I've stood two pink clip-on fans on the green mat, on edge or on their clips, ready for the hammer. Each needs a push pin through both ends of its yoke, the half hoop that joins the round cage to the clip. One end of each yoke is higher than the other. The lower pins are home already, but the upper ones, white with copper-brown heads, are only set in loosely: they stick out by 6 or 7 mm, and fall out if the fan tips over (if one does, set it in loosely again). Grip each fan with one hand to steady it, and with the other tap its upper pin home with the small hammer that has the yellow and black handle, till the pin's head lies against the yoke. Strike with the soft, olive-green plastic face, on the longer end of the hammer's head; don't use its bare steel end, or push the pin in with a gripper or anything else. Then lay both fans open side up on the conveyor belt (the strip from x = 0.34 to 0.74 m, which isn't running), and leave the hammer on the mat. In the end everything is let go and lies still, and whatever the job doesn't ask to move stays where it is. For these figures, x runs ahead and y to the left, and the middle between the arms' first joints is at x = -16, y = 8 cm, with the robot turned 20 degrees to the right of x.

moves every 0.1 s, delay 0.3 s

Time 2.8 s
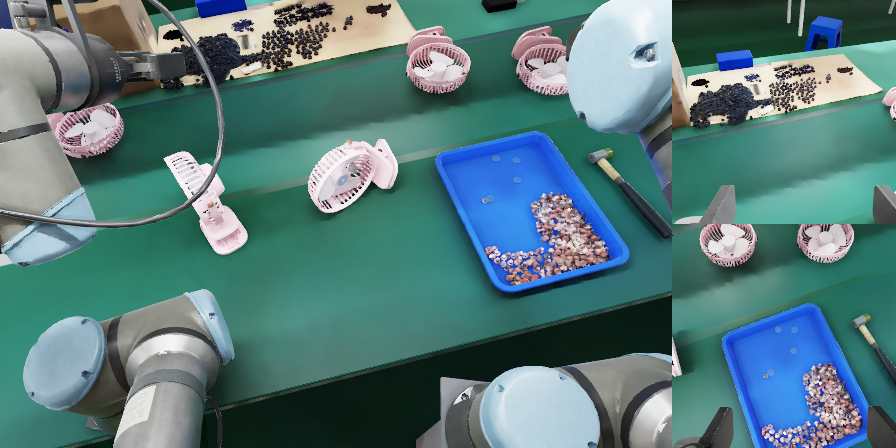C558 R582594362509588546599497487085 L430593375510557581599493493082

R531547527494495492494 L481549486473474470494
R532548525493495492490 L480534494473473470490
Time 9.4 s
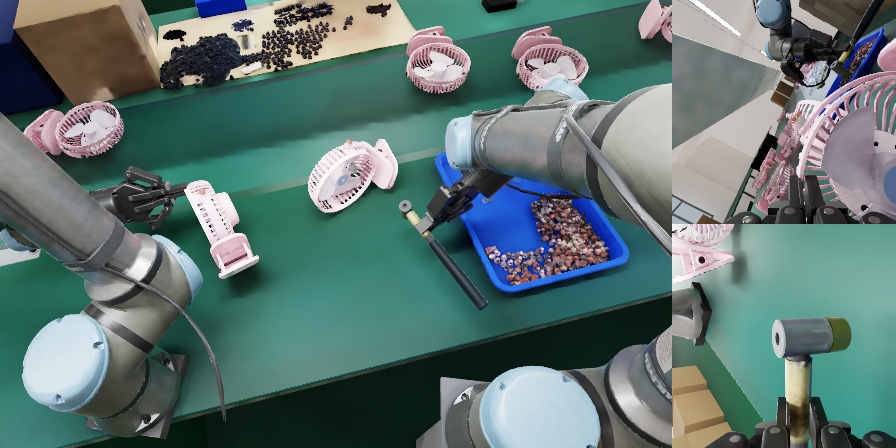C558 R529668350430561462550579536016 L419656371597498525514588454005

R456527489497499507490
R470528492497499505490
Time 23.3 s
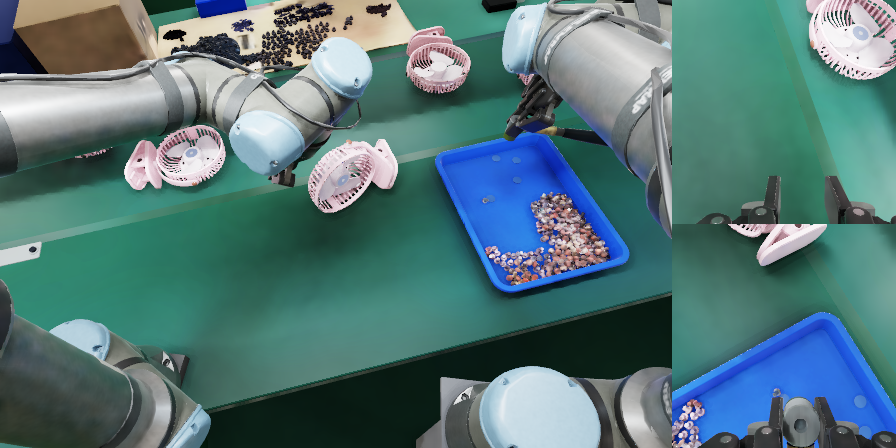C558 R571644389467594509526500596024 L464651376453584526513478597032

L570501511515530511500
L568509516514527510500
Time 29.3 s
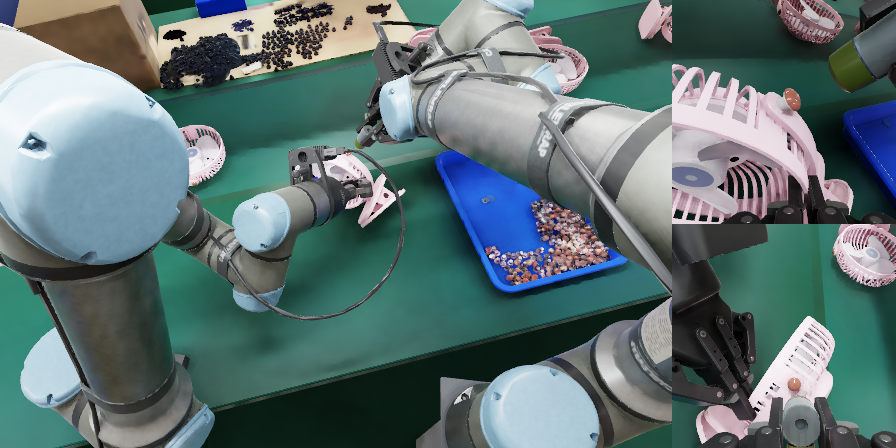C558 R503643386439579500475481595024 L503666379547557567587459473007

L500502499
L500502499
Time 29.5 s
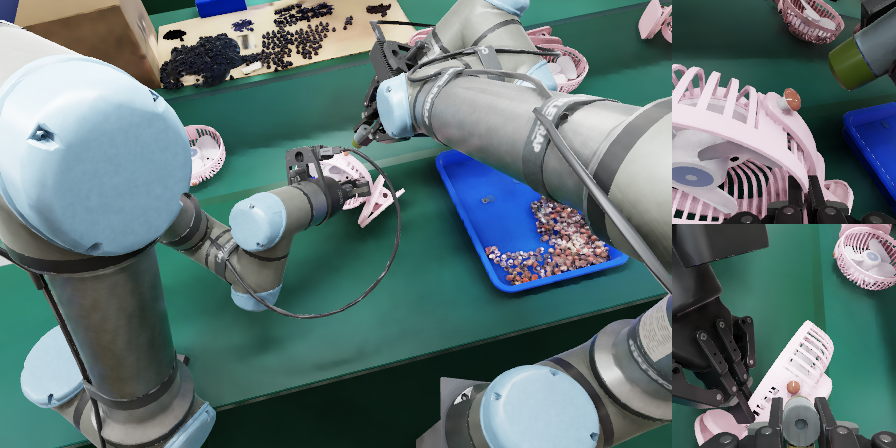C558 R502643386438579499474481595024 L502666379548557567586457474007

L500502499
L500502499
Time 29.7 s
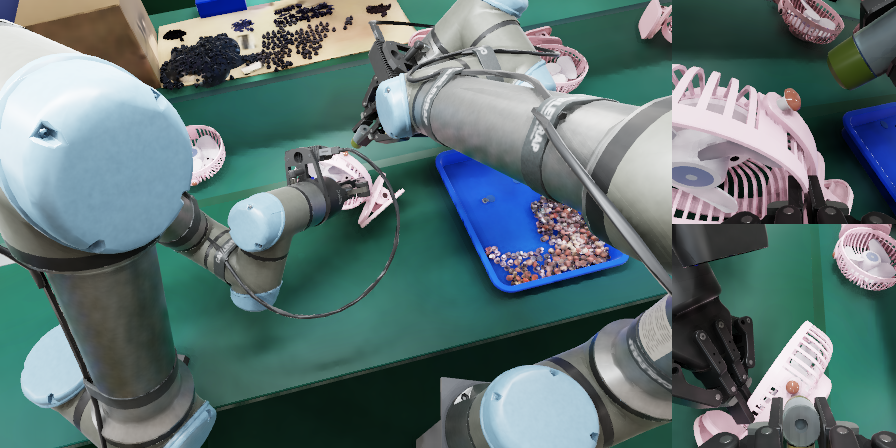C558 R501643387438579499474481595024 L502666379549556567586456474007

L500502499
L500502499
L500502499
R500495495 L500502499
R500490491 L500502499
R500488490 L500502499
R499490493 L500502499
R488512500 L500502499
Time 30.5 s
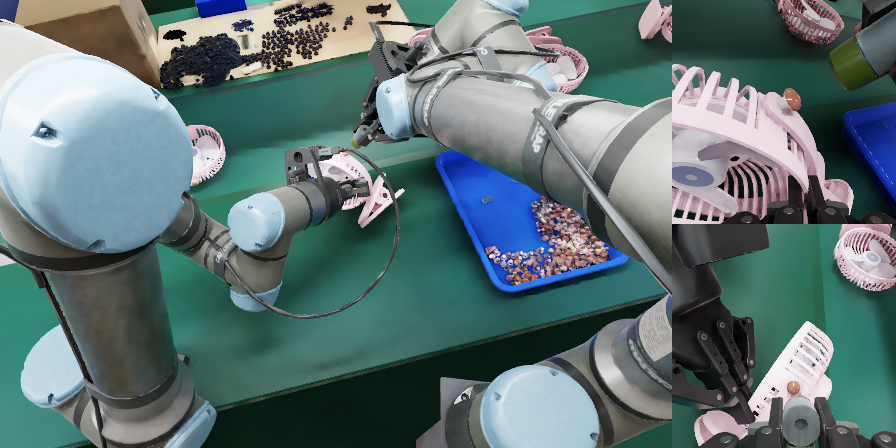C558 R501643386438579499474481595024 L502666379549556567586456474007

R476532505 L500502499
R479530505 L500502499
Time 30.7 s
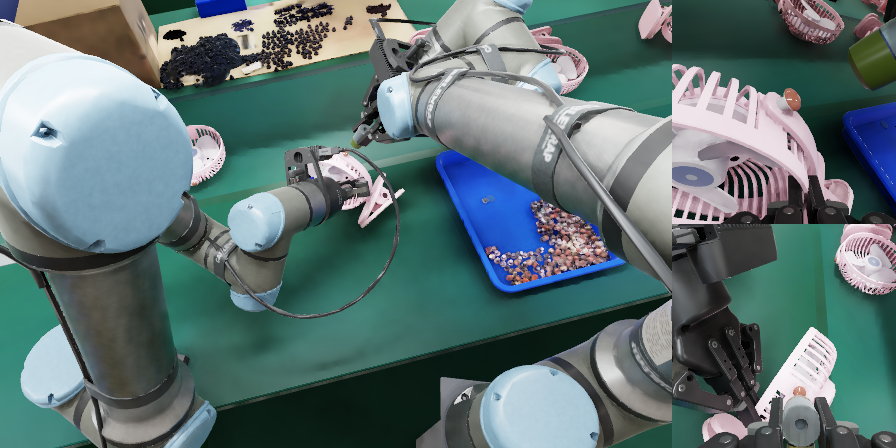C558 R501640384438579499474481595024 L502666379549556567586456474007

R491513502 L500502499
R502498499 L501502498
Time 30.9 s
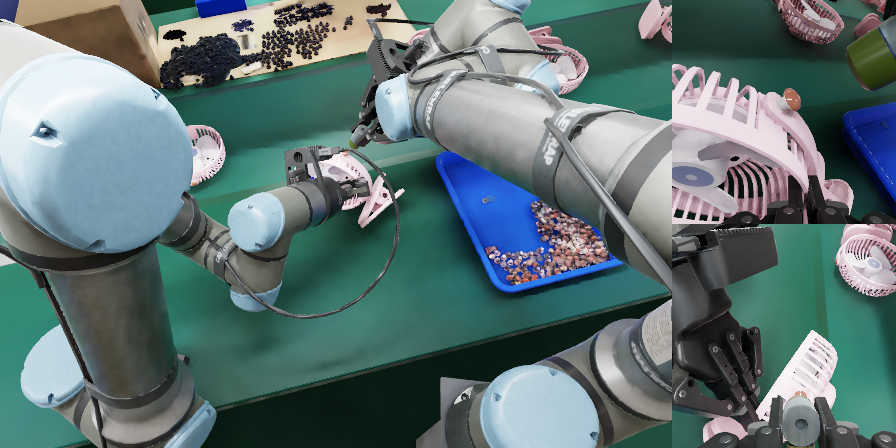C558 R499643384438578499474481595024 L502666379549556567586456474007

R504495499 L501502498
R509489498 L501502498
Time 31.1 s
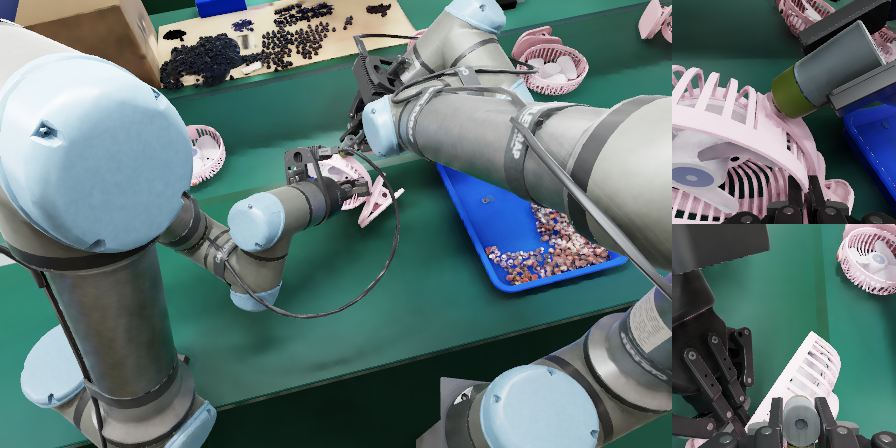C558 R495648385438578499474481595024 L502666379549557567586456474007

R513484499 L500502499
R517484501 L500502499
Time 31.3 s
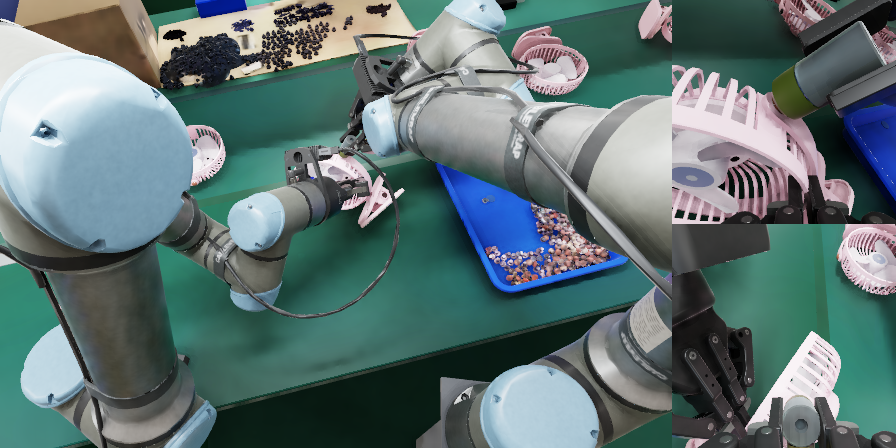C558 R495648385438579499474481595024 L502666379549557567586456474007

R519487503 L500502499
R513492503 L500502498
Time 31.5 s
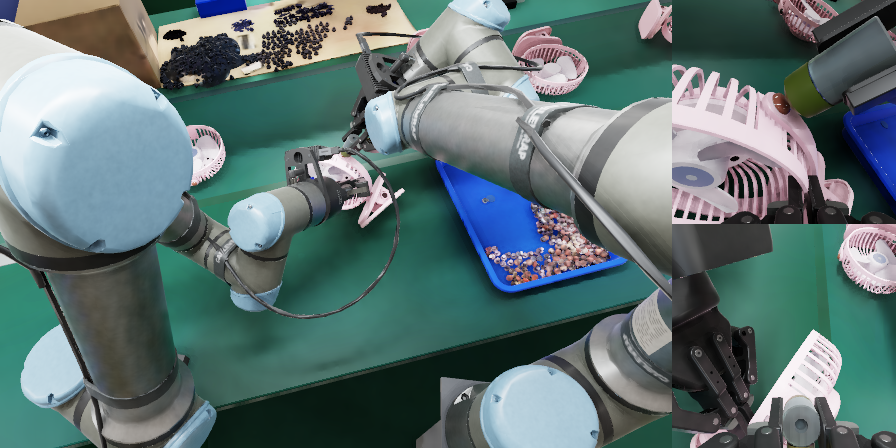C558 R496647385438579498474482595024 L502666379549556567586456474007

R506495502 L500502498
R500498501 L500502499
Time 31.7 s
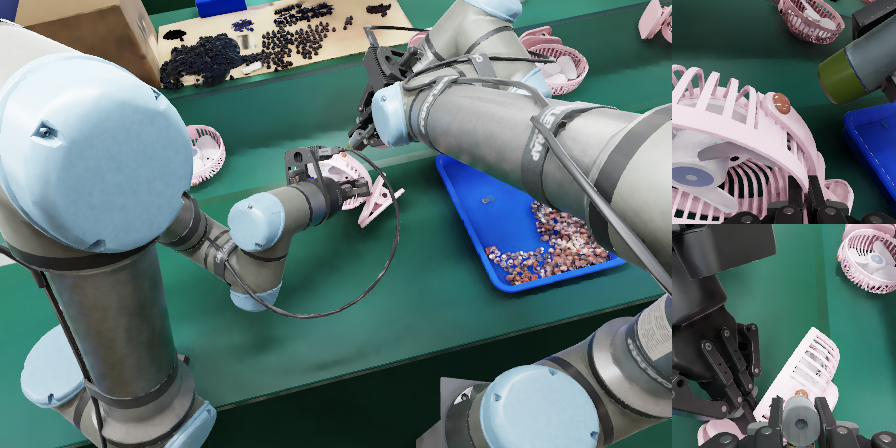C558 R500644385438579498474482595024 L502666379549556567586456474007

L500502499
L500502499
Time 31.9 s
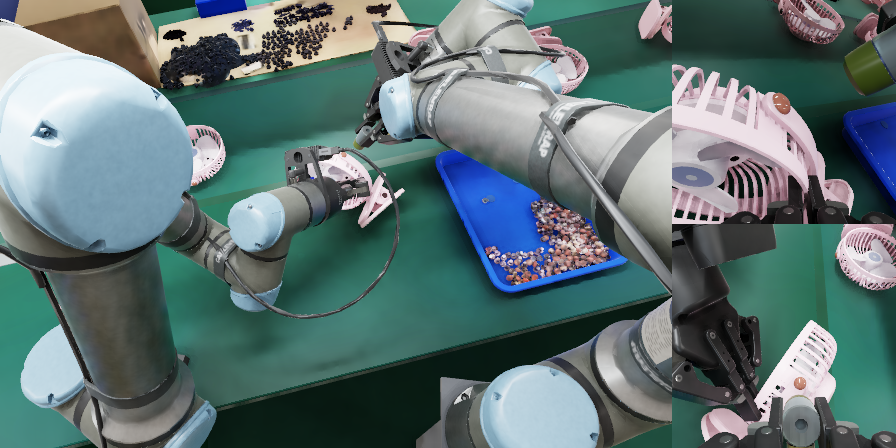C558 R502642385438579498474482595024 L502666379549556567586456474007

L500502499
L500502499
L500502499
L500502499
R507497502 L500502499
R515494504 L500502499
R533493504499508499490 L500497500499502501493
R546494502497515497490 L500491502499503503493
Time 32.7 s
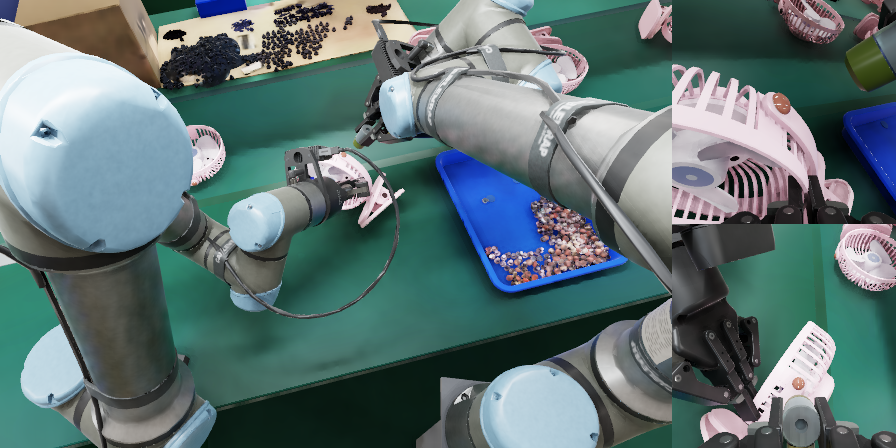C558 R503642385438579499474481595024 L502666379549556567586456474007

R534509491494527496490 L498479507498507507493
R513522480492533495490 L496468512498509510493
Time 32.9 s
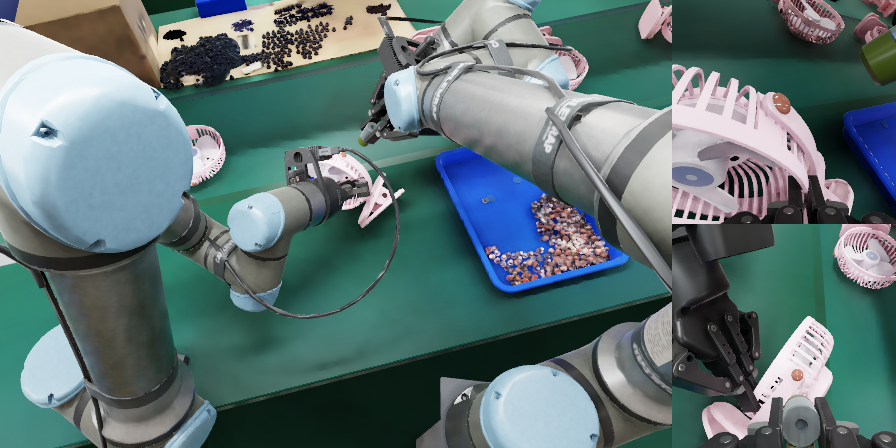C558 R506641386438579499475481595024 L502666379549557566586456474007

R495533472491538495490 L492467516497515515493
R494533472491538494490 L490472517496517519493
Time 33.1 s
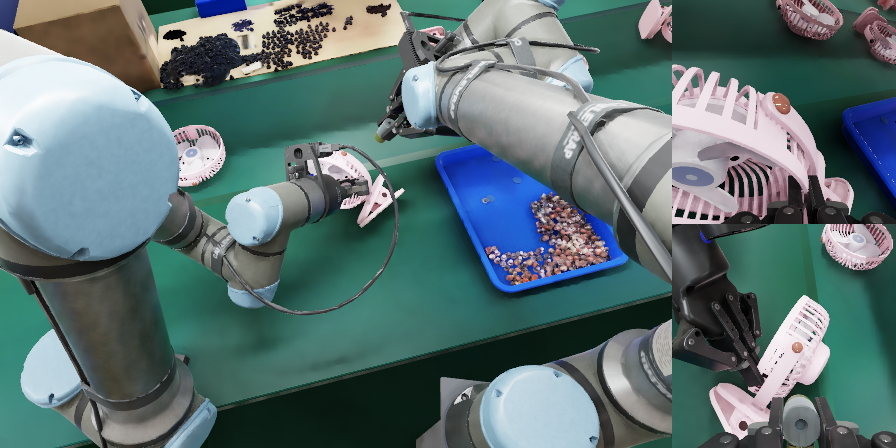C558 R514640386440580504486484598024 L502665379549559564587458472007

R492534471492538495490 L485487519494522524493
R492533471492537495490 L482497520494524526493
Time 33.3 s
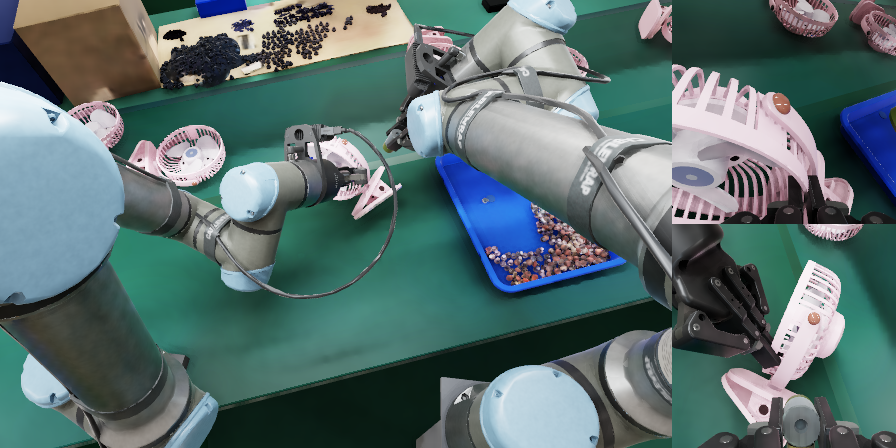C558 R516643384443581511501488599024 L501661381549562561587462469007

R492534472492536495490 L479507520493526528493
R492535473492535495490 L478507520493526528493
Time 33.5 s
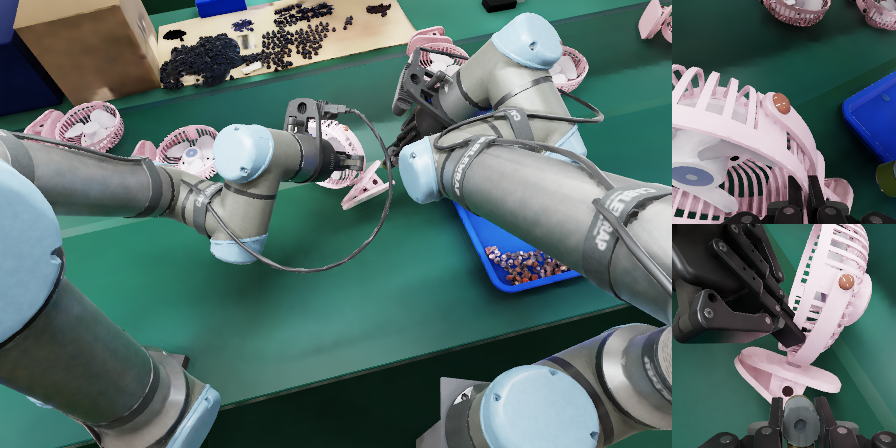C558 R515649379450584519525493597024 L500656384547569554587471460007

R494538478494528496490 L478508520493526529493
R496539484496520498490 L477510521493526529493
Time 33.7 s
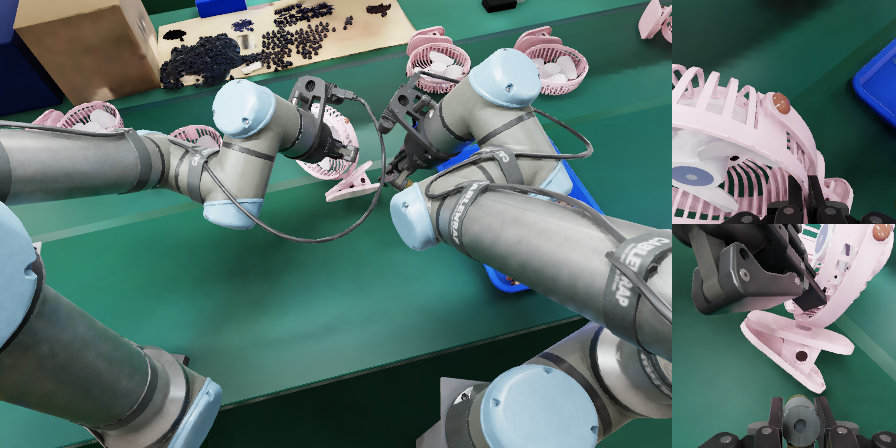C558 R513657372460588527552497585024 L495656388541581542583487445007

R498539492497510499490 L478510520493526529494
R499538495498505499490 L478510520493526529493
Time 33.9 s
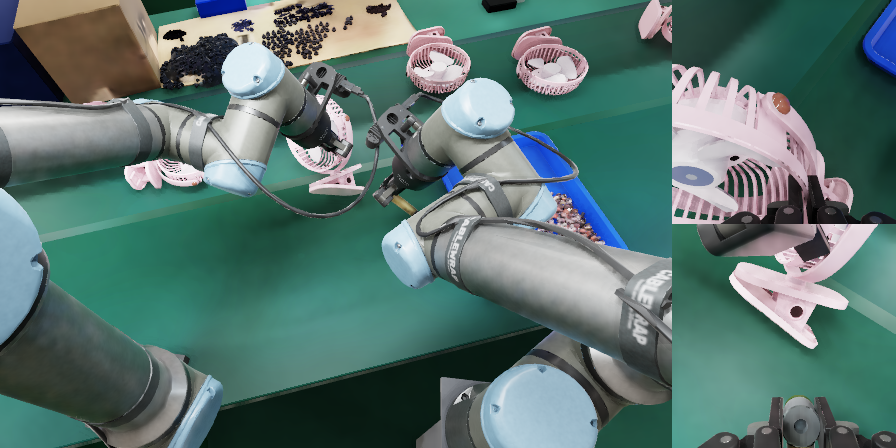C558 R512663367469590530569499572024 L491657392531590532574498433007

R500537498 L478509520493526529494
R500537499 L477509521493526529494
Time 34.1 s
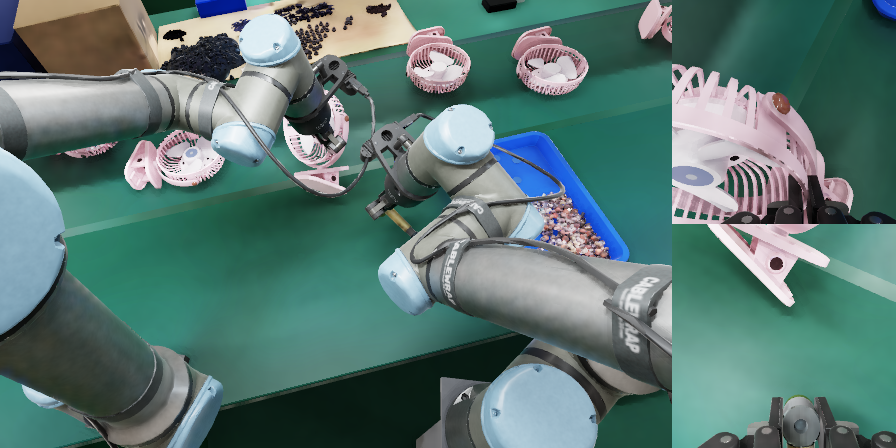C558 R511669365473591532576500565024 L488658395522594525565505424007

R500532499 L477509521493526529494
R500527499 L478509521493526529494
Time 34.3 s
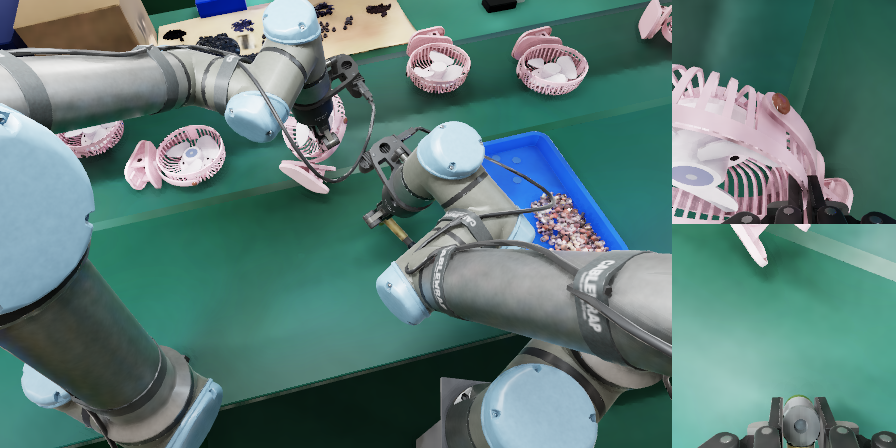C558 R511677364475592531578500562024 L483661399504599517545513412007

R501515499 L478509521492526529494
R501507499 L478509521492526529494
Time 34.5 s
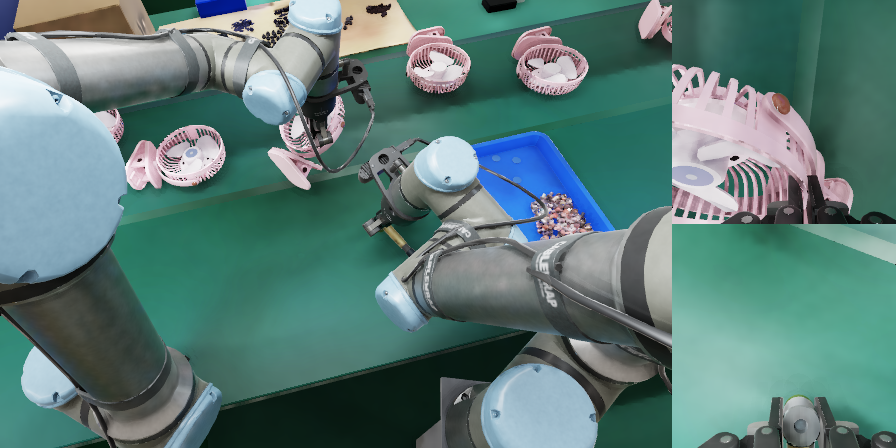C558 R511684364475592531578500562024 L479662403488598513527516405007

R501501499 L478509521493525528494
L479509521493524527494
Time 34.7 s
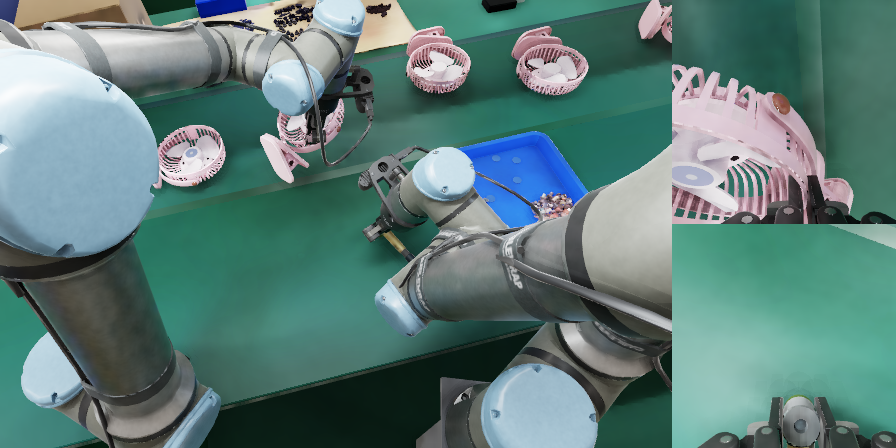C558 R511688364475592531578500562024 L475664407472595512508515401007

L484517516495519521494
L489525511496514515494
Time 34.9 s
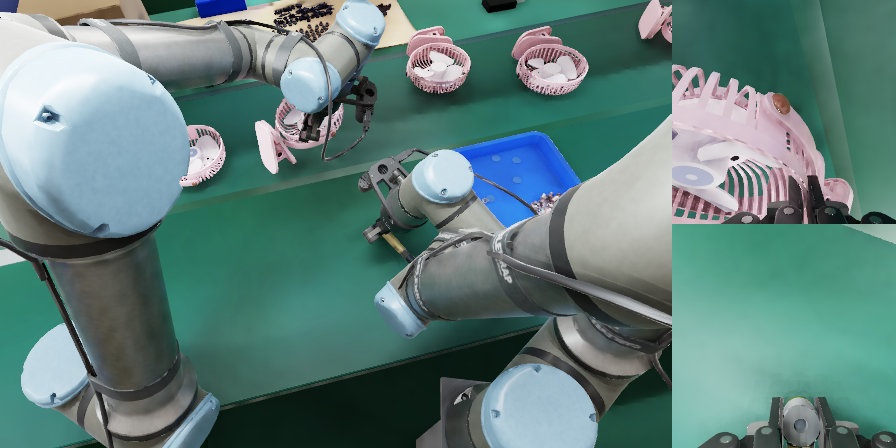C558 R511689364475592531578500562024 L471665410460591512494511401007

L495527504498506507494
L498523502499502503494
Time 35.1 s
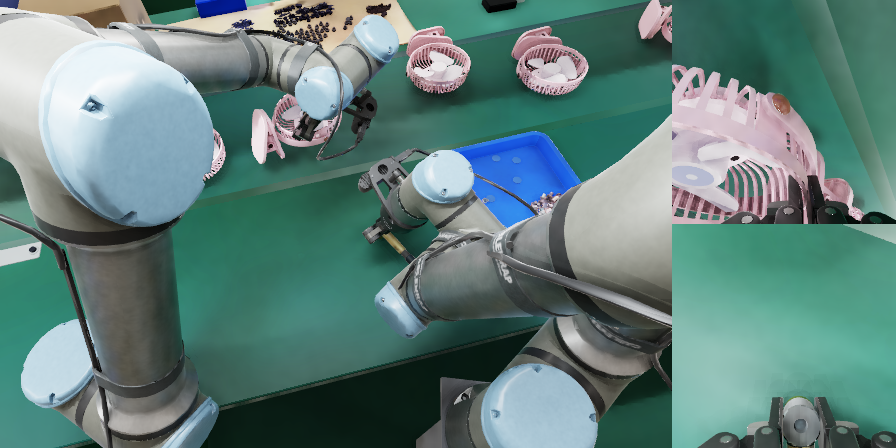C558 R511689364475592531578500562024 L467668414445582517474502403007

L500512500
L501505500
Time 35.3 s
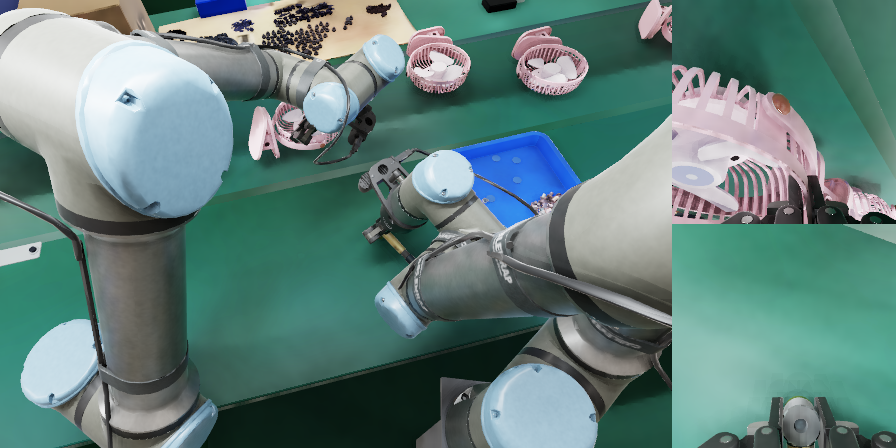C558 R511689364475592531578500562024 L465671416440578519468499405006

L500501500
hold
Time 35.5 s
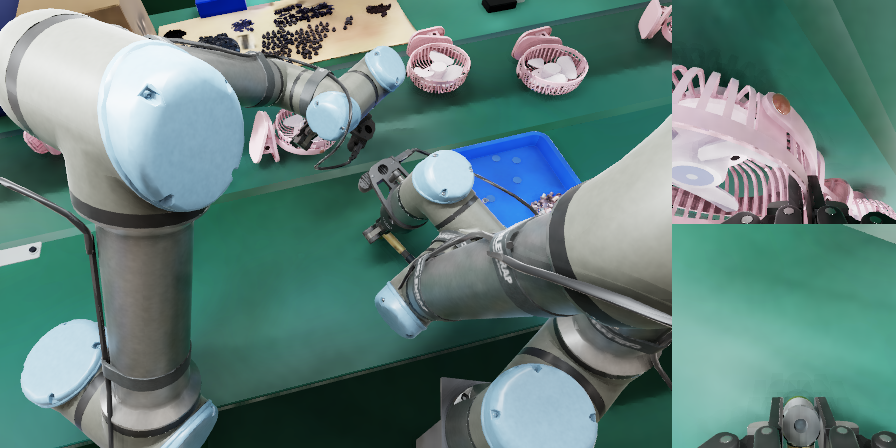C558 R511689364475592531578500562024 L465676416439577519466496406006

R500500499500501500526 L500500500500500500528
R501500499500501500526 L500500500500500500528
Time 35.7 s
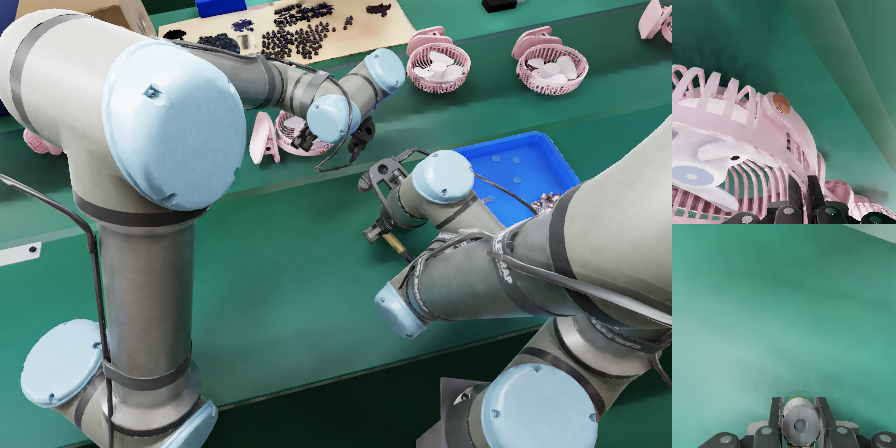C558 R511689364475592531578500562024 L465677416439577520466497406006

R501499499500500500526 L501499500500500500527
R500499500500500500518 L501499500500500500515
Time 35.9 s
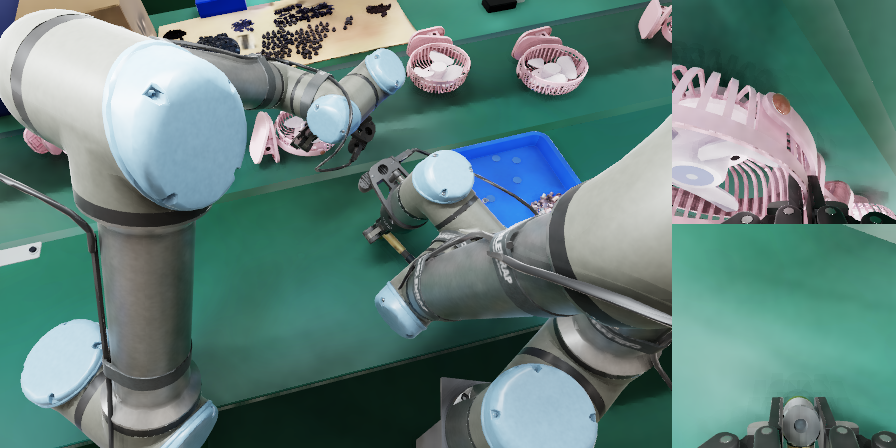C558 R511689364475592531578500562024 L465677416439577520466497406006

R501494498500500500505 L505494497
R502490497 L508489495
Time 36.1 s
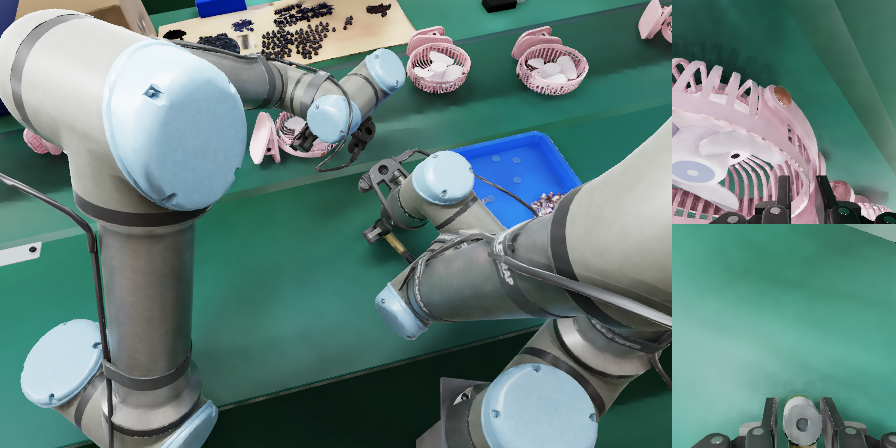C558 R511689364475592531579500561039 L465677416439577520466497406025

R505476493 L517477490
R508467490 L523468487
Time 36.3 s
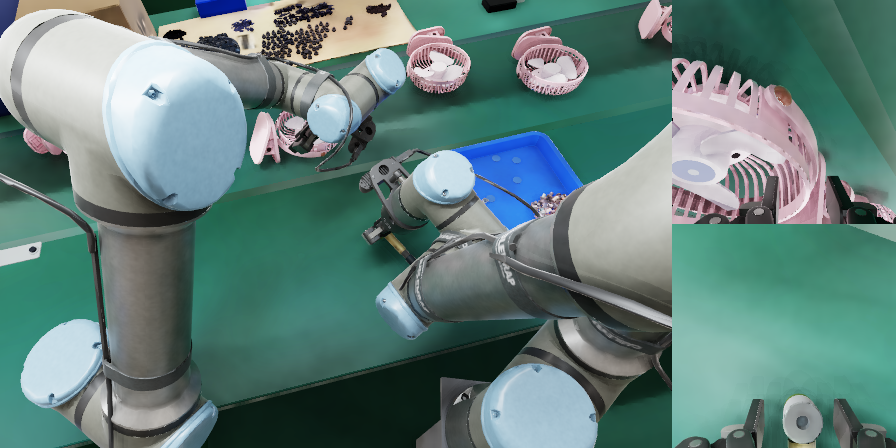C558 R511688364475592531579500562050 L465677416439577519466497406034

R509459487 L522470488
R509459488 L516478492
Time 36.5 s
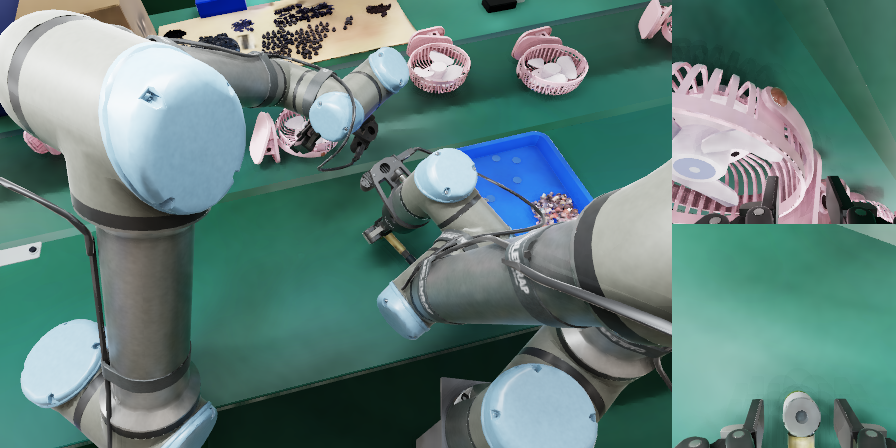C558 R512686363475592531579500562050 L467675415439577519466497406034

R506469491 L508490496
R504478494 L504494498
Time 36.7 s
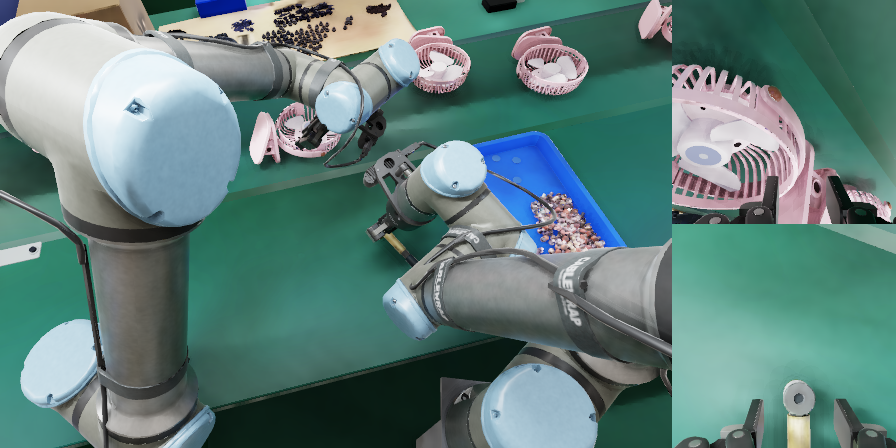C558 R513682361476592531579500562050 L470670413439577519466497406034

R502491497
R500495499
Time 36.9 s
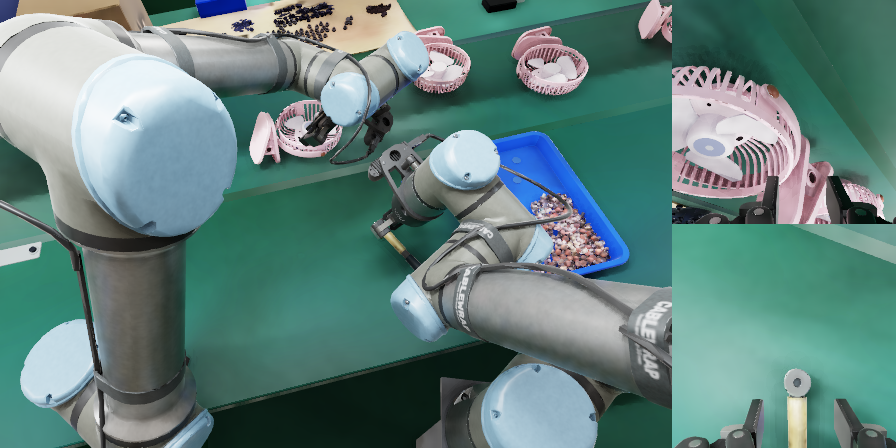C558 R515673358475592531579500562050 L473666411439577519466497406034

hold
hold
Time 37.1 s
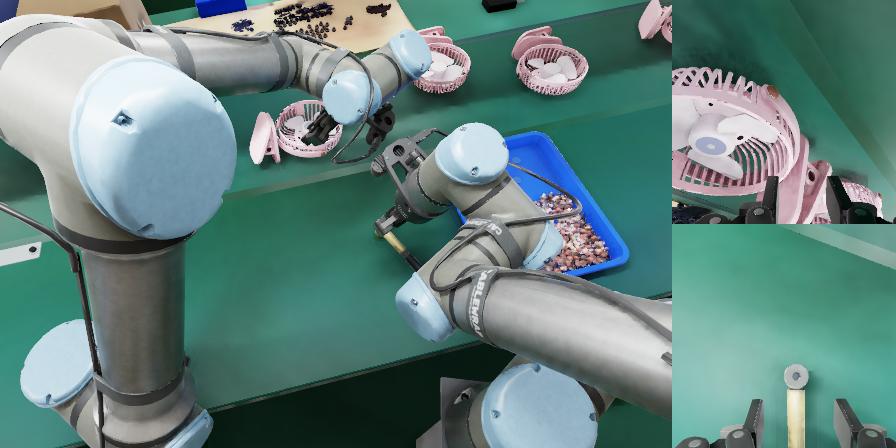C558 R516670358476592531579500562050 L474665411439577519466497406034

hold
hold
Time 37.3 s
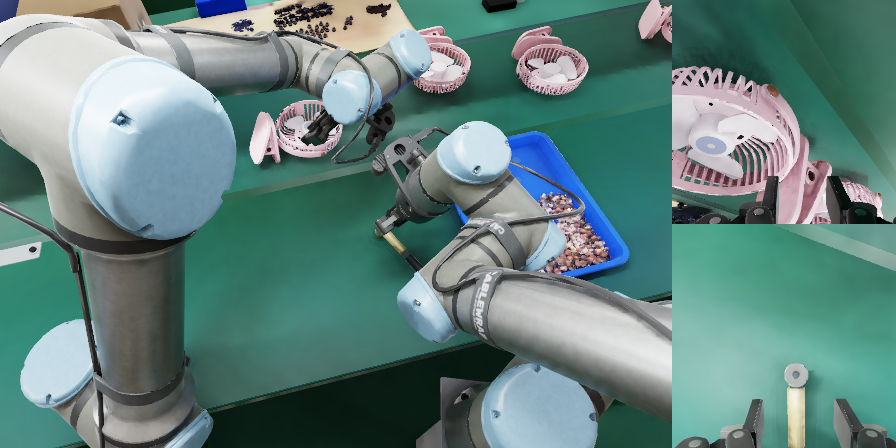C558 R516669357475592531579500562050 L474665411439577519466497406034

hold
hold
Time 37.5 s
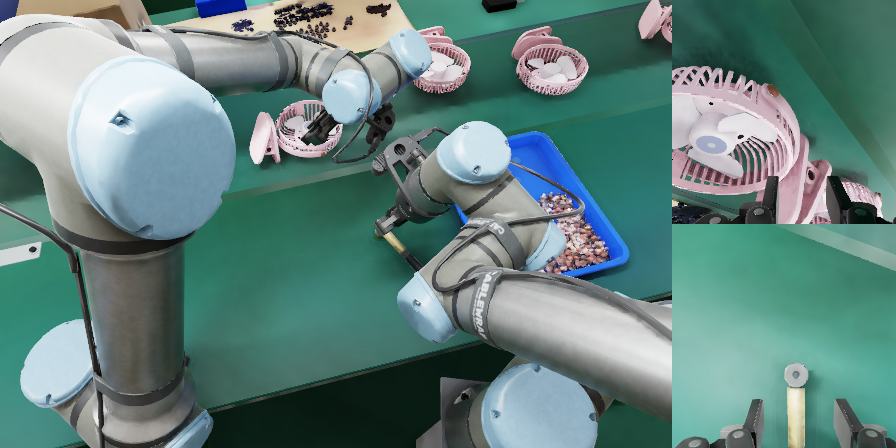C558 R516669357475592531579500562050 L474665411439577519466497406034

hold
hold
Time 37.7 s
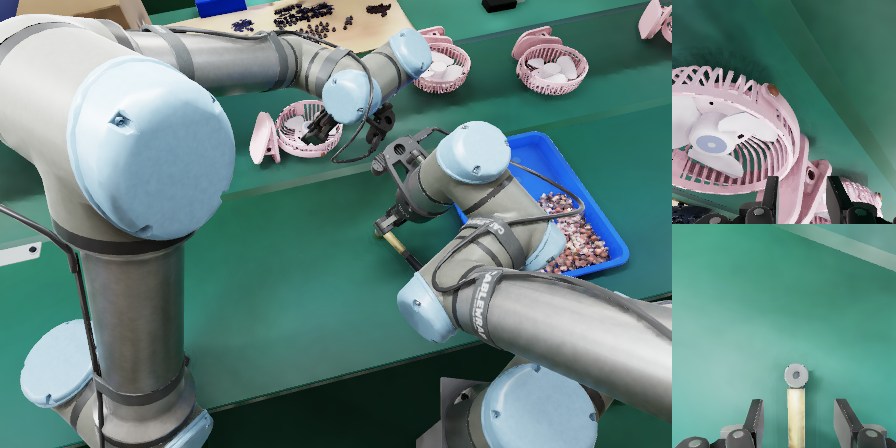C558 R516669357475592531579500562050 L474665411439577520466497406034

hold
hold
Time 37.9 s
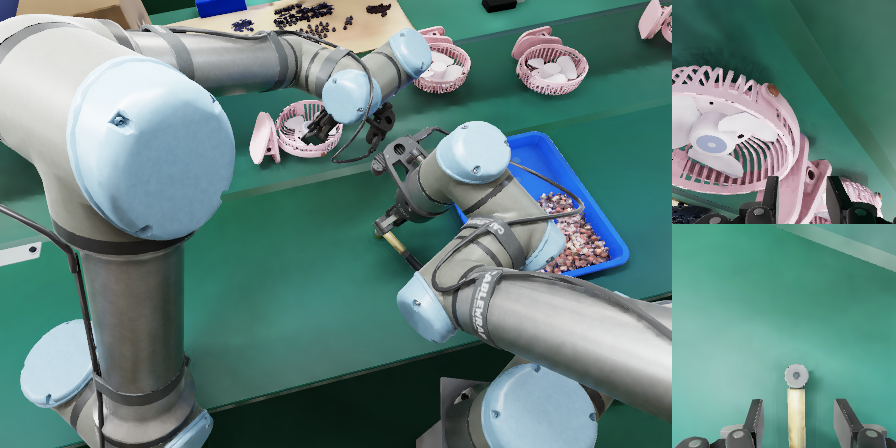C558 R516669357475592531579500562050 L474665411439577520466497406034

hold
hold
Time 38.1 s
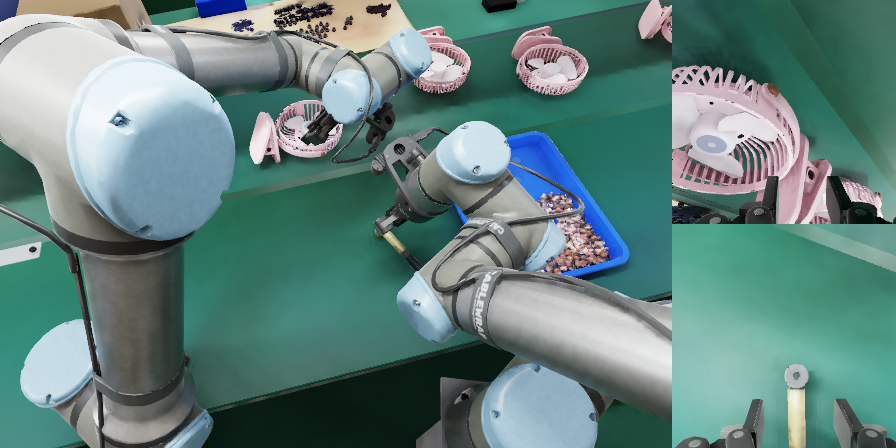C558 R516669357475592531579500562050 L474665411439577520466497406034

hold
hold
